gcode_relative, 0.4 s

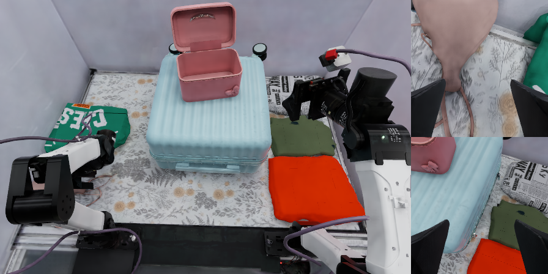R 314 -247 376, 86 32 -39, 35 -94 0, 89. L 198 455 65, -14 86 -49, 95 25 18, 89. Camera -97 -3 847, 51 0 -86, 3 -100 1

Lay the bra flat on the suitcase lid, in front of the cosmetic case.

T1 G91 G1 X0.0 Y0.0 Z0.0 A0.0 B0.0 C0.0 S89.4
T2 G91 G1 X-10.1 Y5.8 Z4.1 A3.2 B3.9 C-0.8 S89.8
